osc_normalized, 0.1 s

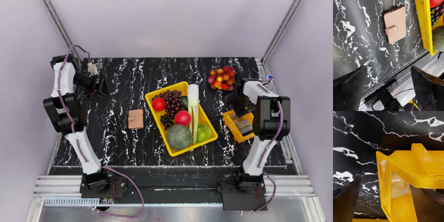R 369 -324 33, 13 -23 -97, -92 -39 -3, 79. L 366 321 160, 10 -58 -81, -11 -82 57, 72. Camera -172 14 963, 50 1 -86, 0 -100 -1

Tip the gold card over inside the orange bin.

[-0.009, 0.024, 0.000, 0.000, 0.000, 0.000, -0.78, 0.000, 0.000, 0.000, 0.000, 0.000, 0.000, -0.62]
